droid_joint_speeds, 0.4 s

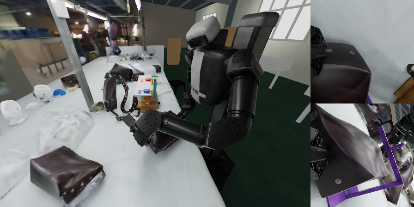R joints 30 -45 54 -104 -19 -39 -14, 169 -26 74, 75 63 -19, 55 -76 -34, 11. L joints -44 41 -44 -90 15 64 -73, 445 150 100, -13 -61 -78, -82 -38 43, 9. Camera 482 658 662, -15 -84 -52, -98 18 -1

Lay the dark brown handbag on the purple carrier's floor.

[0.01, 0.02, 0.00, 0.05, 0.01, -0.06, 0.00, 0.89, -0.03, -0.03, -0.03, 0.03, -0.02, 0.00, -0.01, 0.89]
